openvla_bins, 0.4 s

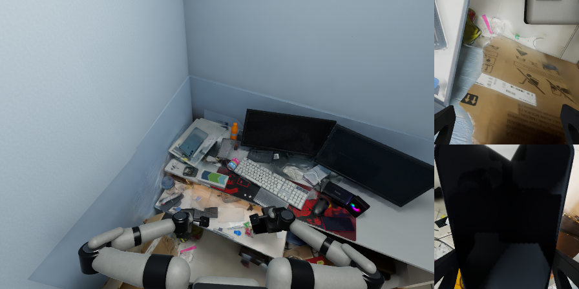R 259 400 1074, -3 65 76, -14 -75 64, 76. L -148 405 1041, -4 64 77, -4 76 -64, 89. Camera 1259, 3 -65 -76

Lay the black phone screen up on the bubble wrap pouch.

140 95 152 125 166 172 170 128 128 128 128 128 128 253
